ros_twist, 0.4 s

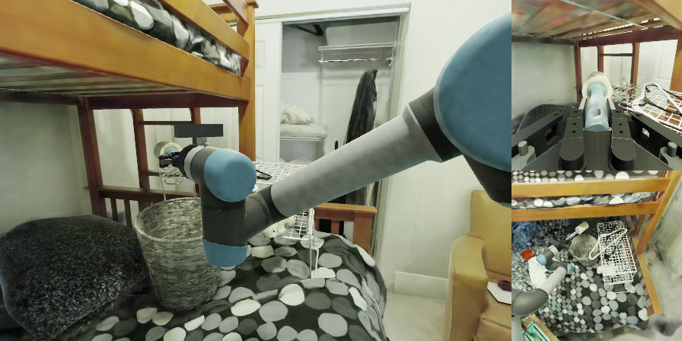R 714 357 462, 100 0 -3, 0 -100 -1, 25. Camera 87 526 556, 84 -51 -20, -52 -85 0

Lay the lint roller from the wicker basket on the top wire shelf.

twist: {linear: {x: 0.035, y: -0.308, z: -0.005}, angular: {x: -0.01, y: 0.03, z: -0.20}}
gripper: {position: 0.000}
